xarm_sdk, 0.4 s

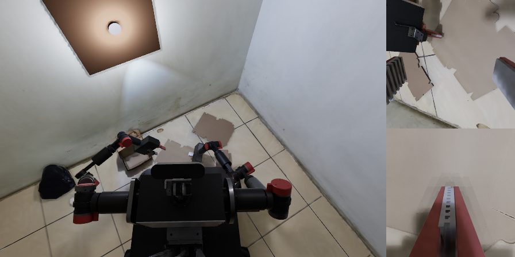R 407 -44 24, 7 33 -94, 98 -21 0, 0. L 389 173 231, 0 -62 -79, -20 77 -60, 70. Camera -129 -40 1490, 48 -1 -88, -2 -100 0
right.set_servo_cartesian([407.3, -43.8, 24.1, 180.0, -19.7, 77.7])
right.set_gripper_position(0)
left.set_servo_cartesian([389.0, 173.2, 230.9, -142.6, -7.3, -170.7])
left.set_gripper_position(846)

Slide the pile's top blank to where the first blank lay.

right.set_servo_cartesian([419.6, -48.6, 22.9, 180.1, -20.2, 71.1])
left.set_servo_cartesian([389.0, 173.2, 230.7, -142.6, -7.3, -170.7])
left.set_gripper_position(850)
